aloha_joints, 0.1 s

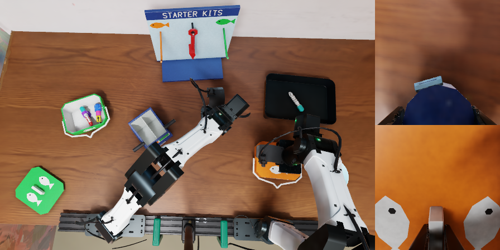R joints -11 87 53 -57 0 -99, 232 -305 79, -1 0 -100, 100 -7 -1, 9. L joints -46 135 103 -39 -22 -48, 416 -80 34, 49 5 -87, 8 -100 -1, 45. Camera 145 6 874, 25 1 -97, 3 -100 0
[-0.805, 2.357, 1.797, -0.679, -0.386, -0.832, 0.46, -0.186, 1.511, 0.919, -0.987, 0.004, -1.722, 0.09]

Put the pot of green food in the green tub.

[-0.804, 2.357, 1.816, -0.687, -0.388, -0.831, 0.00, -0.186, 1.511, 0.919, -0.987, 0.004, -1.722, 0.00]
